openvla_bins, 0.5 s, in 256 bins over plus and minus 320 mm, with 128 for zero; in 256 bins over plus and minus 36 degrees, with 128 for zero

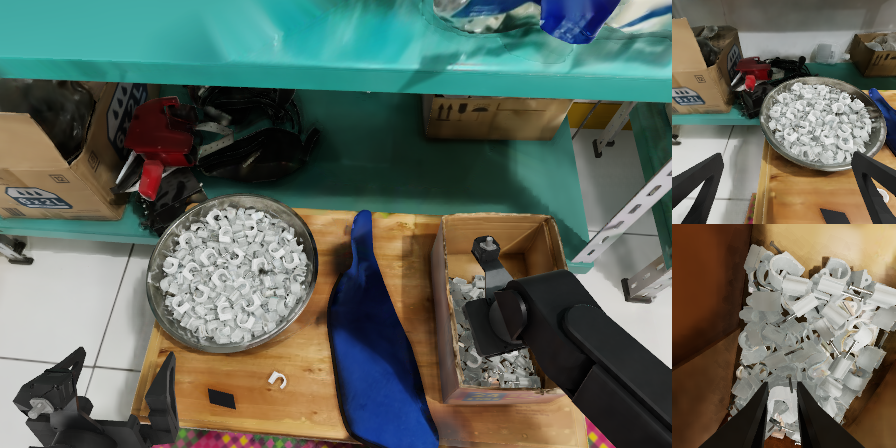R 202 149 668, -8 40 91, 97 -18 17, 22. L -233 151 544, 6 -65 76, 100 4 -4, 99. Camera 711, -3 -46 -89

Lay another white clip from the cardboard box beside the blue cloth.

126 110 96 125 129 128 17 128 128 128 128 128 128 253
